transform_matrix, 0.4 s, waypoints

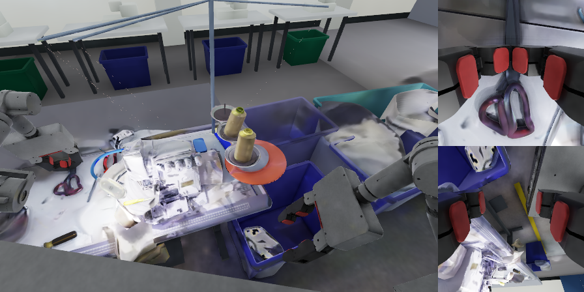R 432 -180 86, -2 37 -93, -100 -4 1, 106. L 654 772 19, 25 17 -95, 51 -86 -2, 2. Base. Head 8 45. Camera 134 7 774, 70 9 -71, 14 -99 1
right matrix: 0.038 -0.999 -0.025 0.432 -0.927 -0.045 0.372 -0.180 -0.373 0.009 -0.928 0.086; gripper: 0.106
left matrix: 0.822 0.509 0.255 0.654 0.480 -0.861 0.171 0.772 0.306 -0.019 -0.952 0.019; gripper: 0.002
base: 0.000 0.000 0.000
head: 0.141 0.784

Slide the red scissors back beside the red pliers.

right matrix: 0.031 -0.999 -0.026 0.433 -0.930 -0.038 0.366 -0.180 -0.367 0.013 -0.930 0.086
left matrix: 0.824 0.505 0.256 0.654 0.477 -0.863 0.166 0.772 0.305 -0.015 -0.952 0.015; gripper: 0.000
head: 0.137 0.781
